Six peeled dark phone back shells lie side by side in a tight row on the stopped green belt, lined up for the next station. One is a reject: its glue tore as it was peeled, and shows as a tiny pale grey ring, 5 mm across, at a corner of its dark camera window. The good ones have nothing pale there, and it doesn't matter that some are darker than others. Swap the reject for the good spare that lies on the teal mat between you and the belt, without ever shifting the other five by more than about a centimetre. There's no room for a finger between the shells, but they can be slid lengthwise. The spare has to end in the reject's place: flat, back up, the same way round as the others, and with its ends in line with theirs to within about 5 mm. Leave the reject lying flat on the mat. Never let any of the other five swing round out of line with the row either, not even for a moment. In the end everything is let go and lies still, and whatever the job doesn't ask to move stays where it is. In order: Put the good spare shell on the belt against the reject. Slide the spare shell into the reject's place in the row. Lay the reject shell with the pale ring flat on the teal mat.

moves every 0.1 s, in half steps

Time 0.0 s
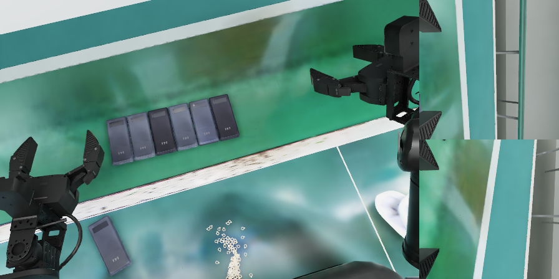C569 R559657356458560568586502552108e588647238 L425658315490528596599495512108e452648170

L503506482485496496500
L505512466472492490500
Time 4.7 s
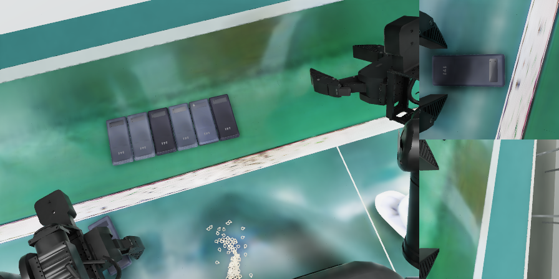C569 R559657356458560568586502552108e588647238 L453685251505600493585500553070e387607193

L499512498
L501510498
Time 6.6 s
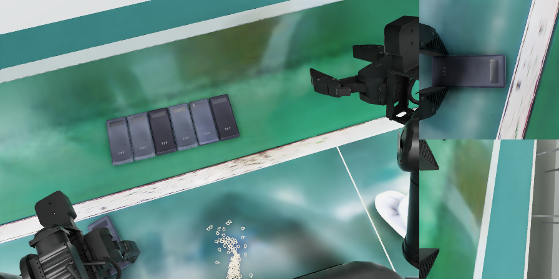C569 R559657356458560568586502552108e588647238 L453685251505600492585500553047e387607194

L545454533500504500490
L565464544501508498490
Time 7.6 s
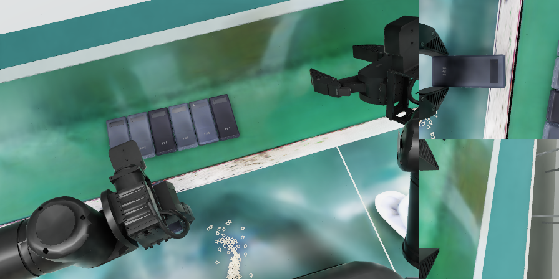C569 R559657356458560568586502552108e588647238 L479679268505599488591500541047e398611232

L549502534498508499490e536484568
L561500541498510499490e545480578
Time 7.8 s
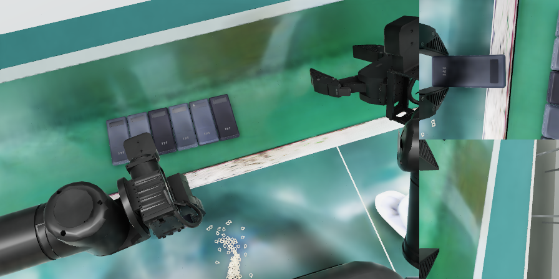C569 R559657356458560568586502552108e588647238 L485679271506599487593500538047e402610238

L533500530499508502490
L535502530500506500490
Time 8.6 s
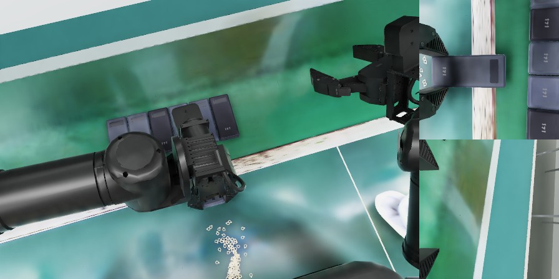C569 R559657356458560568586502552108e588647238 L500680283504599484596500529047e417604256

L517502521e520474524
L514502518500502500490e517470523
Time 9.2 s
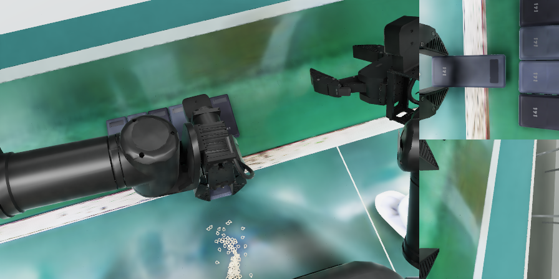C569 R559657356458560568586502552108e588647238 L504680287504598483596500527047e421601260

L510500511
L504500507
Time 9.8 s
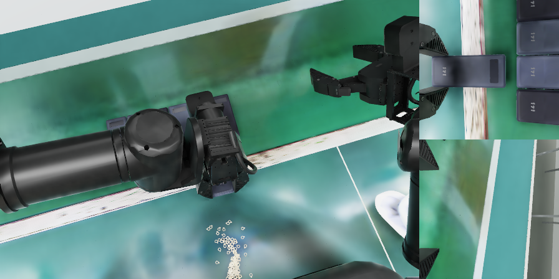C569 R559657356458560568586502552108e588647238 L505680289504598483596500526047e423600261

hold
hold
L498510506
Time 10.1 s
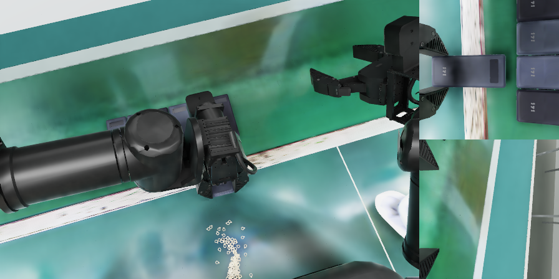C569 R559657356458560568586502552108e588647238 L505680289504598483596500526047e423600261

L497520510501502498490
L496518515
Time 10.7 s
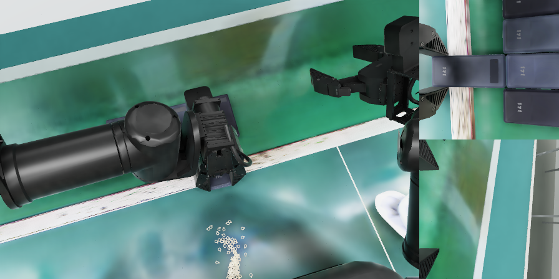C569 R559657356458560568586502552108e588647238 L503683294505599484597500525047e424600262

L490502539
L488502544504500501490
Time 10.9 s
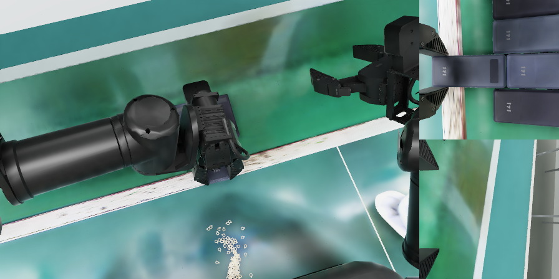C569 R559657356458560568586502552108e588647238 L502684298504599485597500525047e425599262

L486502550
L486502552504500501490
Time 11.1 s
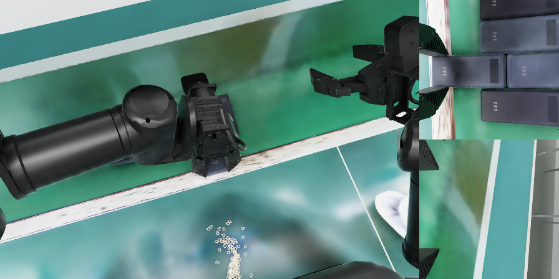C569 R559657356458560568586502552108e588647238 L501684302504599486597500525047e426599263

L484502552506498502490
L486504546506498502490e514506504
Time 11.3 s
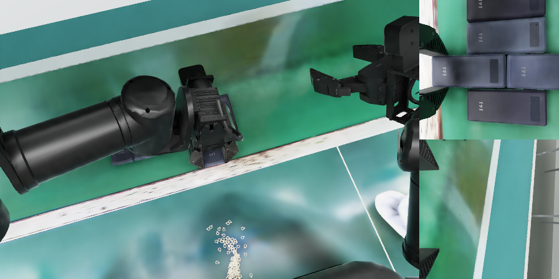C569 R559657356458560568586502552108e588647238 L500684307503599488597500526047e428599264

L488506544506500502490e514508504
L496504524502500501514
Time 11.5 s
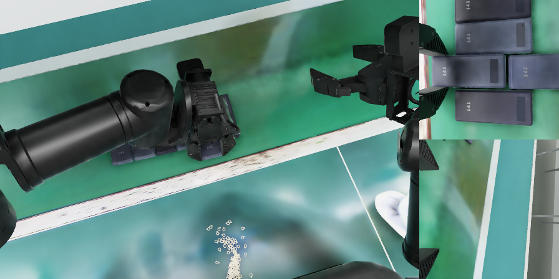C569 R559657356458560568586502552108e588647238 L499685311503599490597500525047e429599264

L498500508502500501512
L500500500500500500510
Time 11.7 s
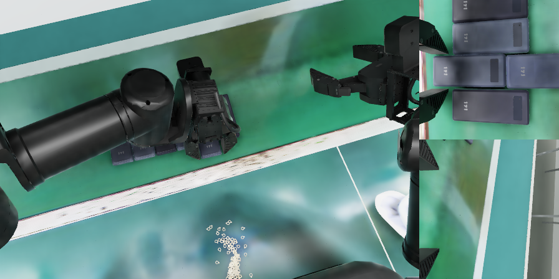C569 R559657356458560568586502552108e588647238 L499685312502600490597500525056e429599264

hold
hold
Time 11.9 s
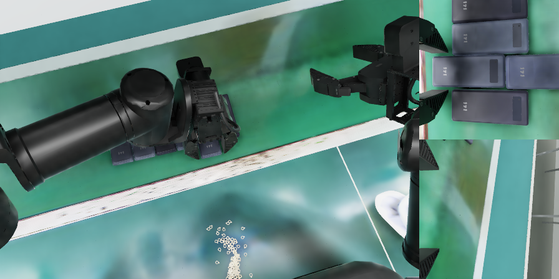C569 R559657356458560568586502552108e588647238 L498685312502599490597500526057e429599264

hold
hold
L507496475506500502500
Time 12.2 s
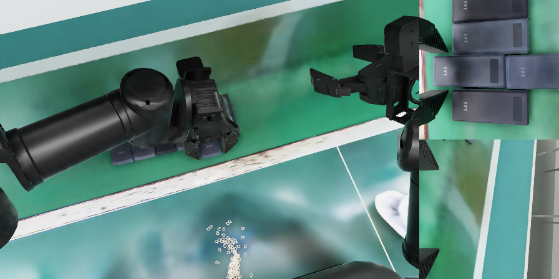C569 R559657356458560568586502552108e588647238 L499685311502600491597500526057e429599264

L514494454512498503500
L515494450510500503500
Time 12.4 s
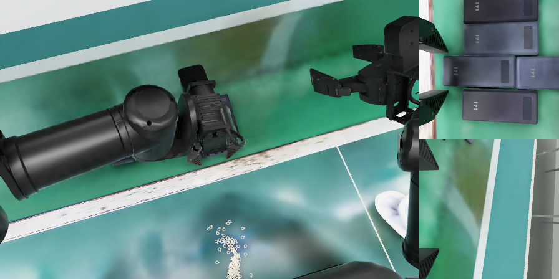C569 R559657356458560568586502552108e588647238 L500684307501600495596500527057e426600263

L510498472504502501473
L501500490502500501473
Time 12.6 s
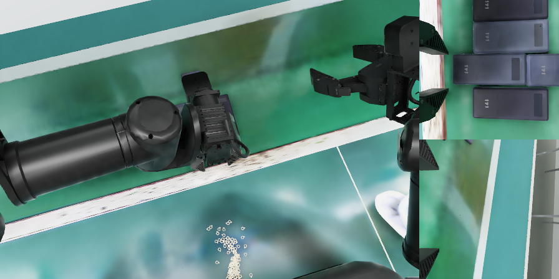C569 R559657356458560568586502552108e588647238 L501684305501600496596500526046e425600262

L495500503500500500472
L494502507500500500485e500484506
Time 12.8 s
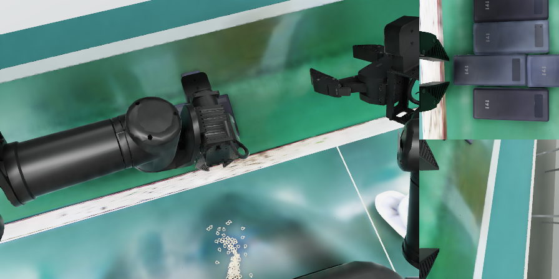C569 R559657356458560568586502552108e588647238 L501684305501600496596500526030e425600262

L492502521500498500493e506482508
L491500527
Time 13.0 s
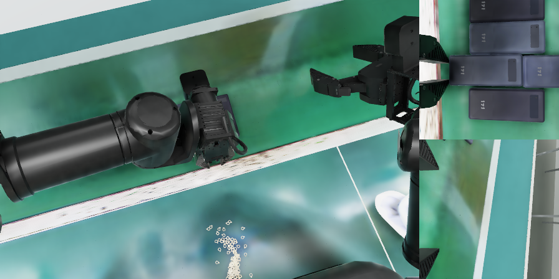C569 R559657356458560568586502552108e588647238 L500684307501600496596500527026e425598263

L492500521
L495500517
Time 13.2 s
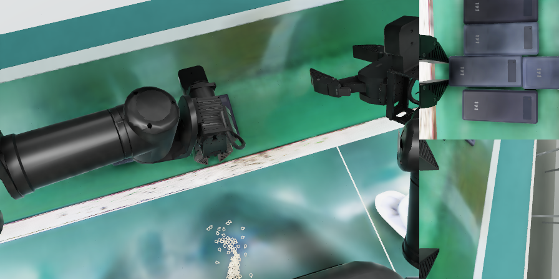C569 R559657356458560568586502552108e588647238 L499684308501600496596500527026e426598263

L496500515
L495500517
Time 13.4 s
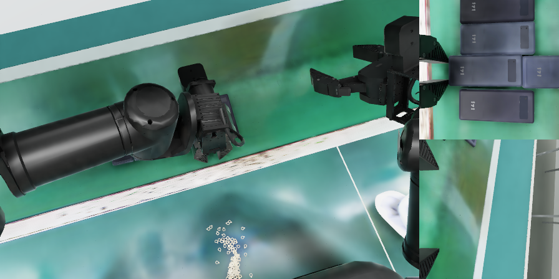C569 R559657356458560568586502552108e588647238 L499685310501600496596500527026e427598264

L496498514
L496498514
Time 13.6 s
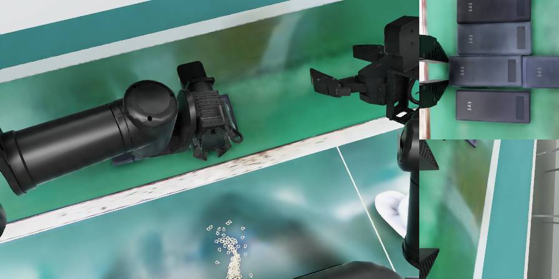C569 R559657356458560568586502552108e588647238 L499685311501600496596500527026e427598264

L496500515
L495500517
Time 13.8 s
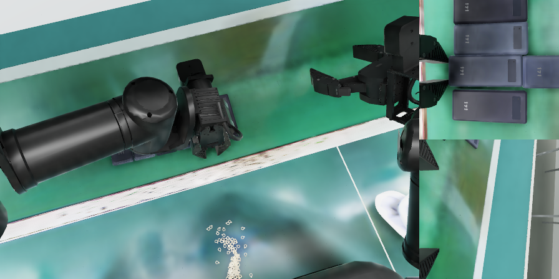C569 R559657356458560568586502552108e588647238 L498685312501600496596500527026e427597264

L499498512
L500498506
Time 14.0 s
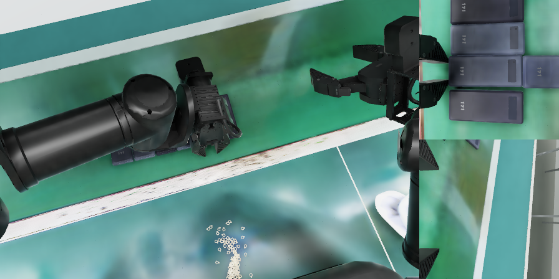C569 R559657356458560568586502552108e588647238 L498685313501600496596500527026e428597264

hold
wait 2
L501480496
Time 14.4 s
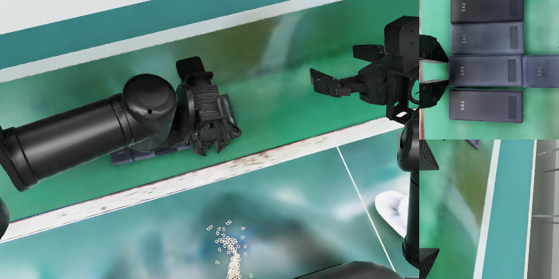C569 R559657356458560568586502552108e588647238 L498684313501600496596500527026e428597264

L502462492
L493470525
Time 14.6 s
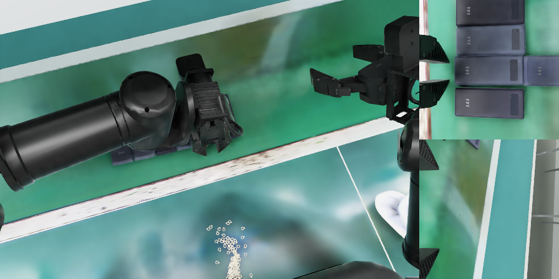C569 R559657356458560568586502552108e588647238 L499681313501600496596500526026e427596265

L482488557
L479498563
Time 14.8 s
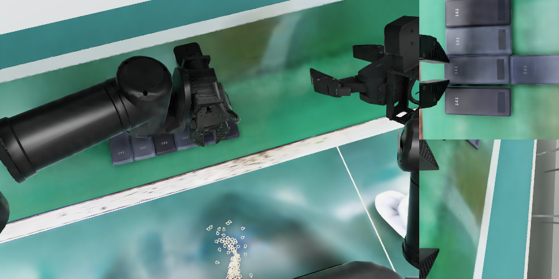C569 R559657356458560568586502552108e588647238 L497680319501600496596500526026e429594266

L479500563514498504516
L479502569523500506516e508506502
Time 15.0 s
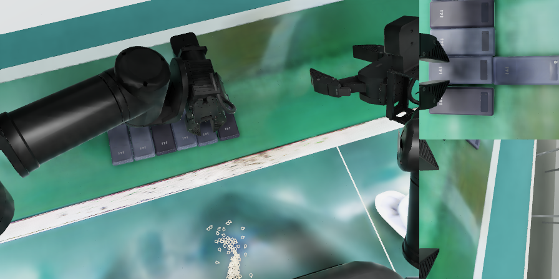C569 R559657356458560568586502552108e588647238 L495680326500600503596500526032e431594266

L479502563523500508513e506508500
L483502562523498506522
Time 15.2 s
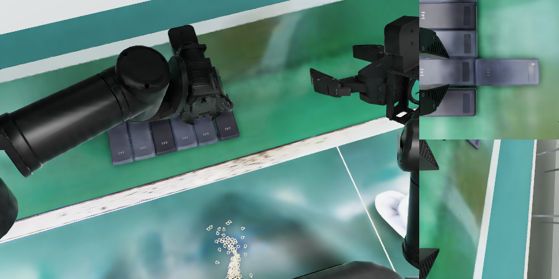C569 R559657356458560568586502552108e588647238 L493680333497599511596500526042e431595266

L482502566525500507519
L481504561523500506514
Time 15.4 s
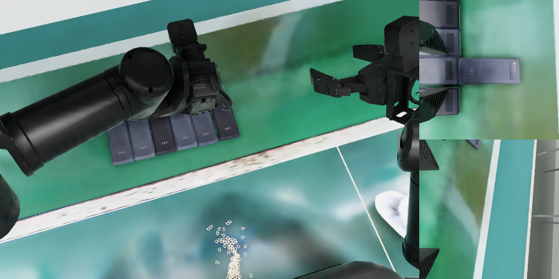C569 R559657356458560568586502552108e588647238 L491680339495598520597499526054e432595267

L486502536513498506506
L489506526505498503510
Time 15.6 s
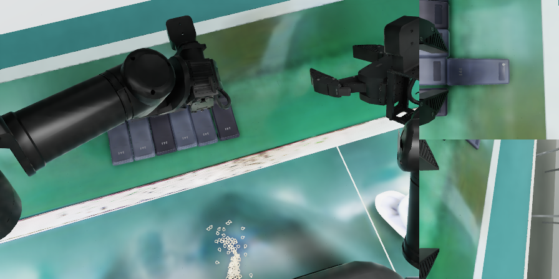C569 R559657356458560568586502552108e588647238 L490680343494597524596500527058e433595267

L489506532506500502509
L487506534506500502507
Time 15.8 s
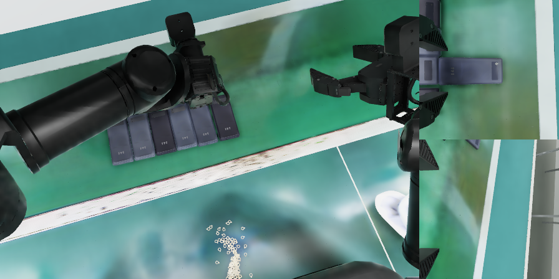C569 R559657356458560568586502552108e588647238 L489681346494596526596499527064e434595267

L489506526503500503500e512512501
L492506521503500503500e513514499
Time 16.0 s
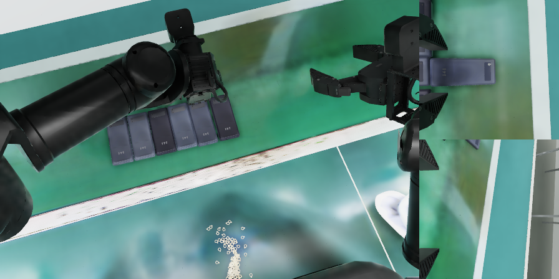C569 R559657356458560568586502552108e588647238 L488681349492596527596500526066e436595268

L494506515
L496504514502500501500
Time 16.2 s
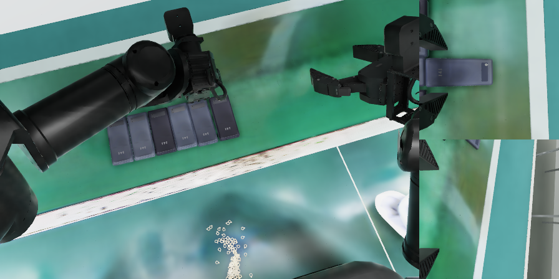C569 R559657356458560568586502552108e588647238 L488681350492596528596500527066e437596268

L496504515
L494504513504500501500
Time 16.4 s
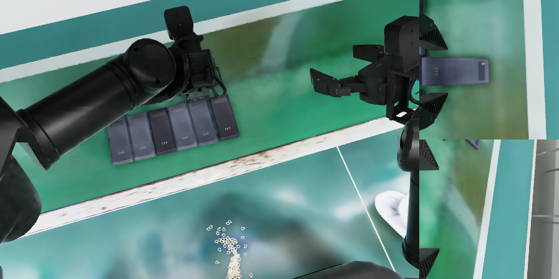C569 R559657356458560568586502552108e588647238 L488682352492596529596500526066e438596268

L492504514
L494504507
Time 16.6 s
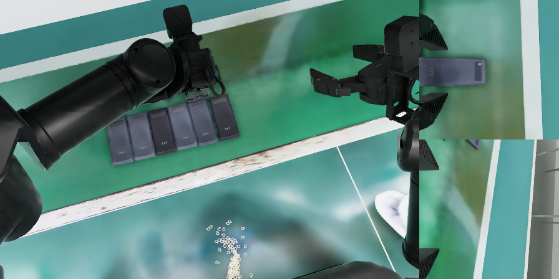C569 R559657356458560568586502552108e588647238 L487682353492595530596499527066e438596268

L498502501
hold
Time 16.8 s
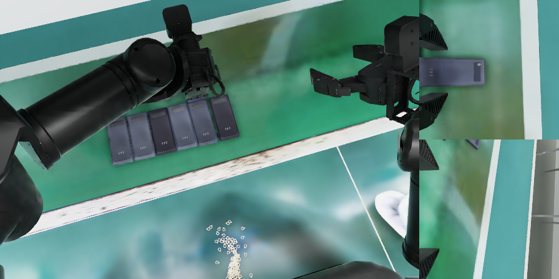C569 R559657356458560568586502552108e588647238 L487682353492595530596500527066e438596268

hold
L500510500
L502516501499498502500
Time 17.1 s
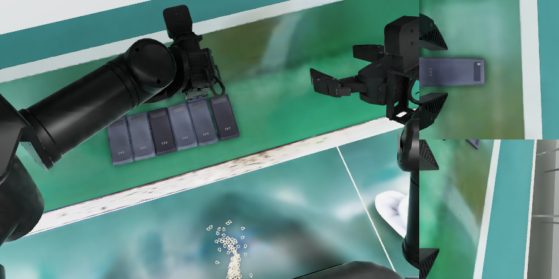C569 R559657356458560568586502552108e588647238 L487683353492595530596500527066e439596268

L502518499
L500514500
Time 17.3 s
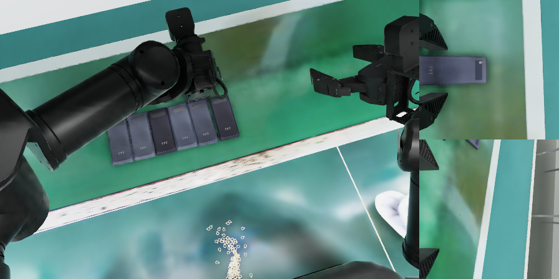C569 R559657356458560568586502552108e588647238 L488684353492595529596500527066e440597268

L496508501500498500465
L498504499500498500465
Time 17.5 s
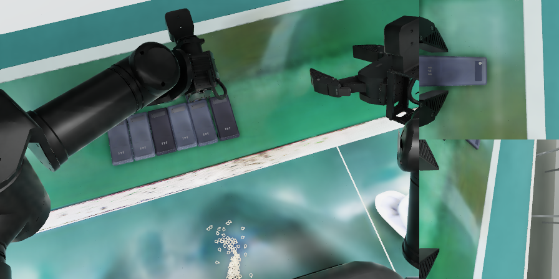C569 R559657356458560568586502552108e588647238 L488685353491595529596500528053e440597268

L498502499500500500472
L498502499500500500484
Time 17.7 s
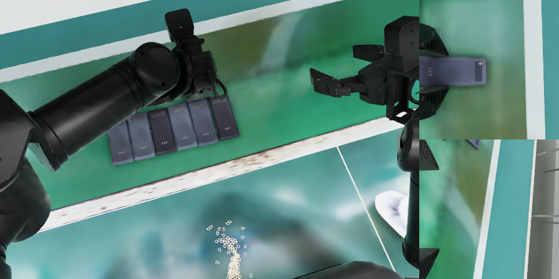C569 R559657356458560568586502552108e588647238 L488685353491595529596500528047e440597268

L498502499500500500484
L498502499500500500484
L497492503
L495482509
